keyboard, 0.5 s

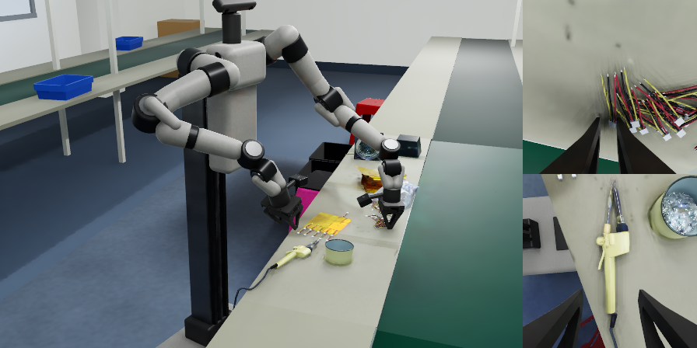R 76 694 1489, 26 91 32, 77 1 -64, 49. L 422 806 1716, 1 100 0, -2 0 100, 14. Base. Camera 818, 0 34 94, 100 0 0

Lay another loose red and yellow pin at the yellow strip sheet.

L> r1 s2 x14
